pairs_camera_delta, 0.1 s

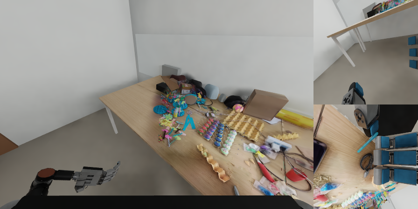R 419 581 405, 20 33 92, 66 65 -37, 0, tips -98 -74 130, -83 -86 116, -52 -90 96, -27 -106 92. L -433 472 750, -28 -21 94, 96 -12 26, 144, tips -104 36 147, -157 205 127, -127 221 126, -95 235 127. Base. Camera 729, 0 -81 -58

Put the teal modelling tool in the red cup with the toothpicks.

R: position x=+4 y=-11 z=-2 index index_x=+0 index_y=+0 index_z=+0 | L: position x=+0 y=+0 z=+0 thumb thumb_x=+0 thumb_y=+0 thumb_z=+0 | base forward=+0 left=+0 turn_left=+0.0
